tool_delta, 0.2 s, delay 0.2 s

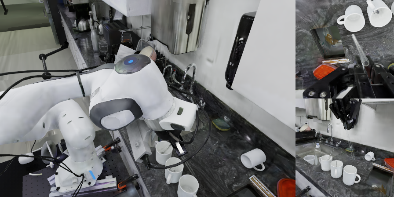R 108 479 367, 41 91 10, -27 2 96, 9. Camera 949, 1 61 79, 100 -1 0

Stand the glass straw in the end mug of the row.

R538505562497493500491
